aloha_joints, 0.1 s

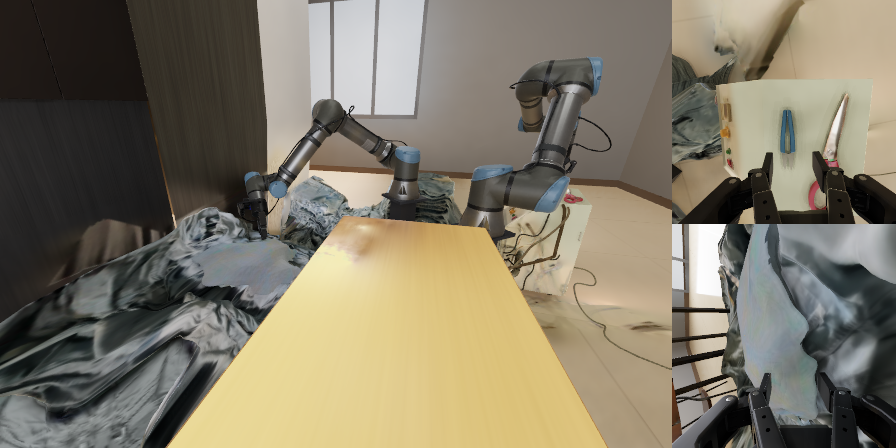R joints -98 -149 -82 -47 135 -9, 691 -276 441, 3 70 -72, -3 -71 -70, 57. L joints 116 -127 -78 -62 89 -16, -715 35 634, -8 0 -100, -67 74 5, 48. Camera 874 908 975, -37 -85 -38, -91 40 0
[2.024, -2.216, -1.360, -1.084, 1.545, -0.277, 0.55, -1.718, -2.594, -1.426, -0.824, 2.350, -0.163, 0.65]

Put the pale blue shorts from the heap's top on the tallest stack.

[2.024, -2.216, -1.360, -1.084, 1.545, -0.277, 0.55, -1.718, -2.611, -1.418, -0.822, 2.364, -0.166, 0.66]
